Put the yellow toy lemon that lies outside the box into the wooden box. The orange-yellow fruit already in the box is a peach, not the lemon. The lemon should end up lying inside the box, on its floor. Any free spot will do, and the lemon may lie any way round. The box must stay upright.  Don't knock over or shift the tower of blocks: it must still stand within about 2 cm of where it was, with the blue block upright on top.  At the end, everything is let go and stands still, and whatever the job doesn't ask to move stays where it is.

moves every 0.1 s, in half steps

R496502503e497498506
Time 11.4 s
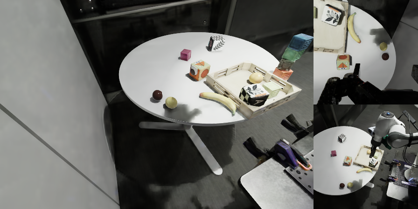C545 R564518357477597510416486447086e646451252

R484512512498500498500e489492523
R466526528e474486547
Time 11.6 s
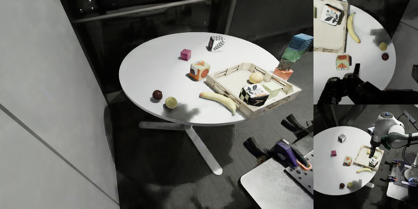C545 R562520358478597509416486447086e644450254

R448540544497500496500e458480573
R437554550495500493500e446482590
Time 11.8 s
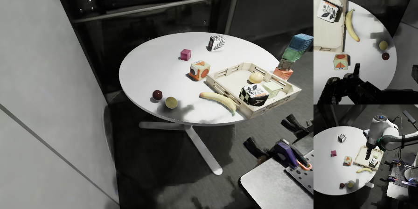C545 R556525363480598508416487447086e640448262

R425568553495500491500e435488601
R414586556495500491500e424498609
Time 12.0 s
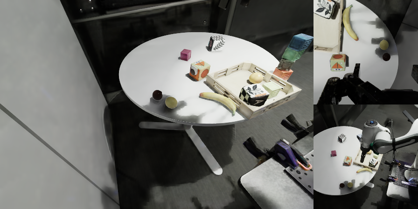C545 R548533368483598505416488447086e633448272

R409604553495500489500e413510612
R407620547495500489500e405524609
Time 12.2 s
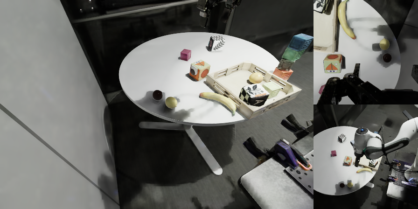C545 R541542372486599504416490447086e626448281

R406632538497500490500e400538602
R410642527497500490500e400552592
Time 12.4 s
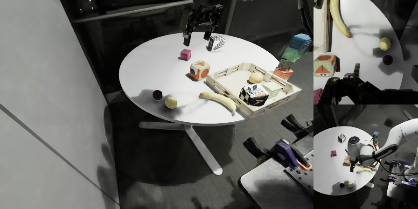C545 R531556375489599502416492447086e615452293

R417646518499498490500e401562582
R426644511499498490500e409570569
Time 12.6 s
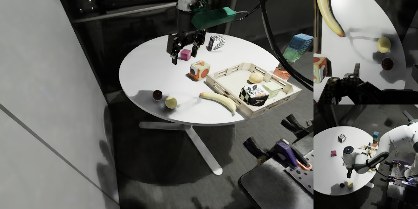C545 R522572376493600501416495446086e605459301

R439638502499498492500e418572556
R450624496499498492500e428568541
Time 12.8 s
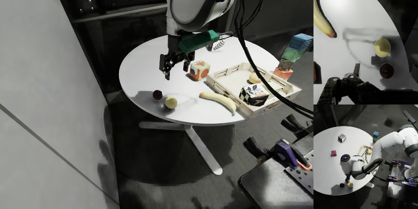C545 R514591376497600500416498445086e594468309

R465602493501498494500e444558529
R476574495e461544519
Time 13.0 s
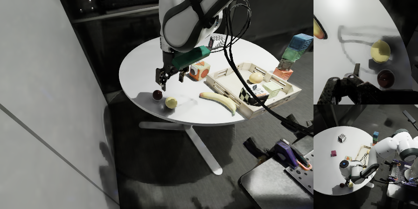C545 R511602375499600500417499445086e589474311

R486540496500500498500e479526509
R496512501e492510503
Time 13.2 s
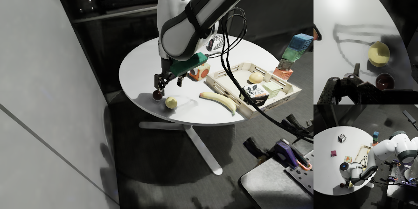C545 R510605374500600500417499444086e587476312

R499498504
hold
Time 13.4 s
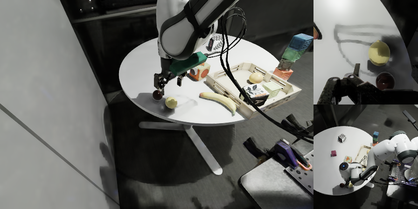C545 R510605375500600500417500445086e587476312

hold
hold
R502530498
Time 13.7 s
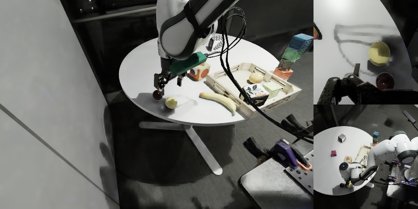C545 R510606375500600500417500445086e586477313

R504560499
R500556502
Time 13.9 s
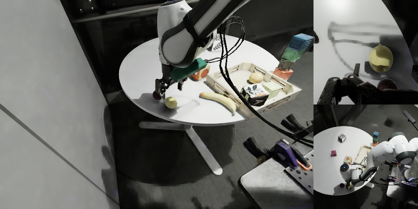C545 R511613374500600499417500445086e585479314

R498550504
R498544502
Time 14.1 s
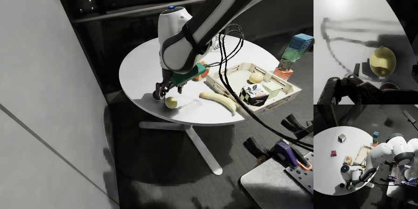C545 R511617374500600500417500445086e583482315

R500558500
R498558504
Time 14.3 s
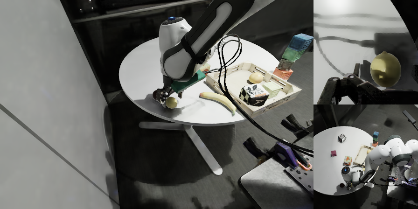C545 R511624374500600500417500445086e581485317

R495526505502500500460
R496504503502500500460
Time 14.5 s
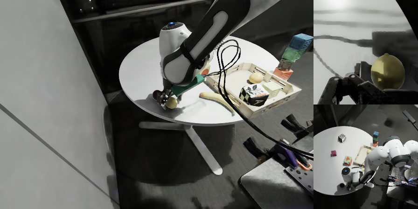C545 R511626374500600500417500445079e580487317

R498496502500500500460
R502498500500500500460
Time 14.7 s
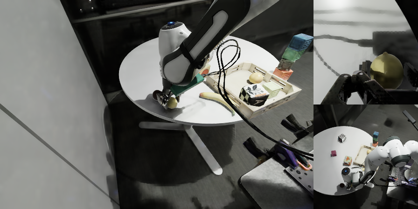C545 R510626374500600500417500445061e580487317

R502494500500500500460
R500490500500500500460
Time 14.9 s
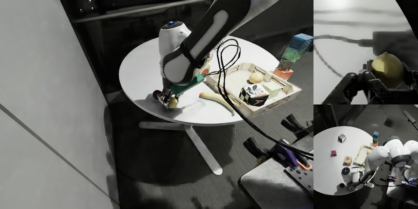C545 R510625375500600500417500445050e581486317

R502468500500500500460
R504448501500500500460
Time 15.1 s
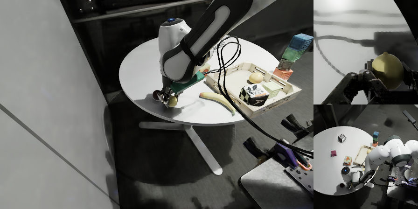C545 R510623375500600500417500445050e581486316

R514424504500500500460
R521418507
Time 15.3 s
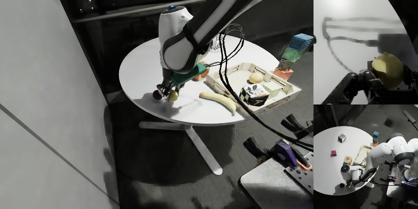C545 R511615375500600501417500445049e584481314

R535428512
R542440515
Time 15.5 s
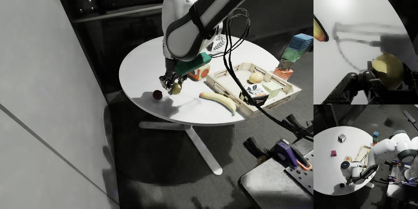C545 R515605377500600501417501445049e588475312

R529472510
R508494501
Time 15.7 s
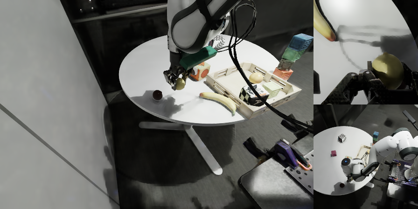C545 R518602378500600501417501445049e591472312

R495506495
R494502499
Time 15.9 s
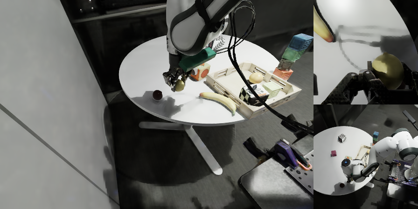C545 R517603378500600501417500445049e590473312

hold
hold
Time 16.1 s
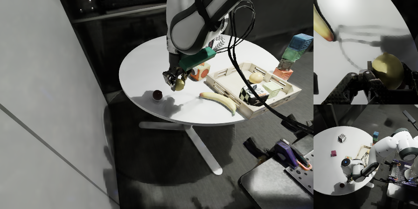C545 R517603378500600501417500445049e590473312

hold
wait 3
R519502512e505498505
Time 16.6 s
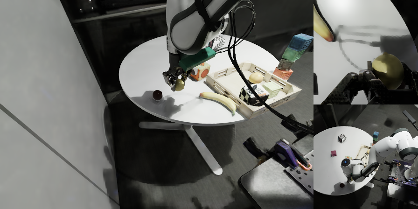C545 R518603378500600500417500445049e591473312

R566504551e522496517
R631508595e544490532
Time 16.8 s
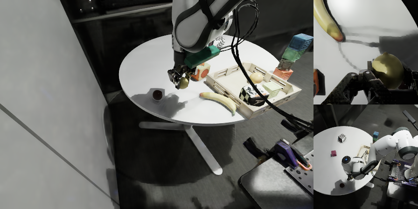C545 R527604385501600500417501445049e593472315

R685510618e563486540
R710512609e574486540
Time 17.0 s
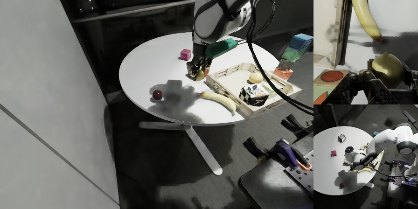C545 R548605398500600500416500445049e600471319

R715512588e573486531
R700510564e568486523
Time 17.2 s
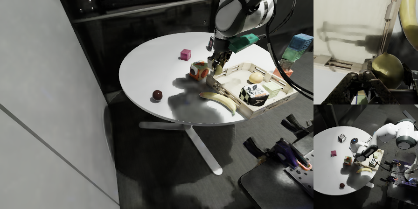C545 R572607407500600500416500445049e608470322

R660508539e555488515
R593504516e531492506
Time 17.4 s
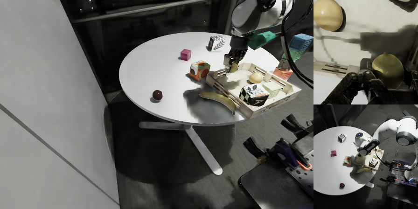C545 R587607411500600500417500445049e613469324

R526500501e510496499
R494498497
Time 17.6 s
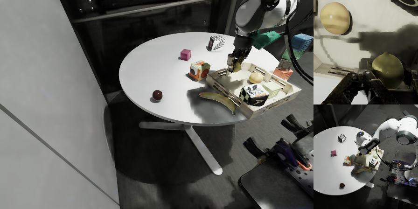C545 R589608411500600500417500445049e615468324

R494498499
R504498502
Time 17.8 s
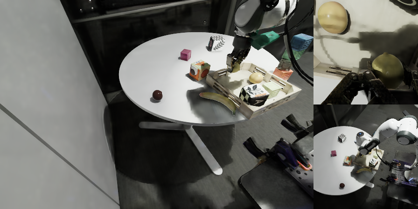C545 R588607411500600500417500445049e614468324

hold
hold
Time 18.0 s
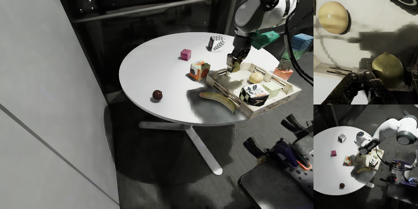C545 R589607411500600500417500445049e614468324

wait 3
R500528498
R500550498
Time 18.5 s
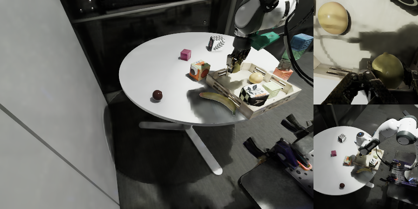C545 R589608410500600500417500445049e614469324

R500550502
R498536504
